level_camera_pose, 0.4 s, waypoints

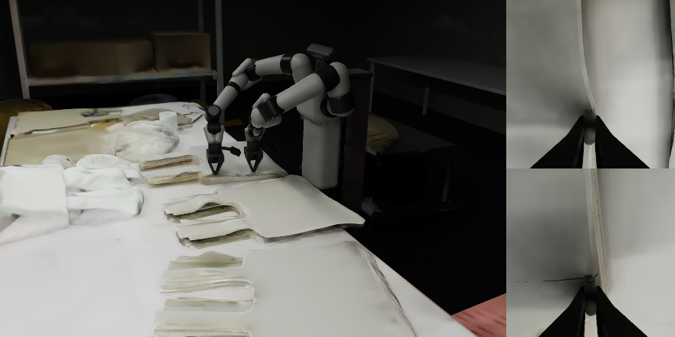R -162 770 2061, -1 100 0, 19 1 -98, 8. L 1 770 2097, 0 100 1, 22 0 -98, 8. Camera 820, 0 34 94, 100 0 0
R459692765499600500519501402008 L500692774500600501522500402008

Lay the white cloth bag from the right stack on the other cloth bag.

R454661762499600500519500402000 L494661771500600500523500403000
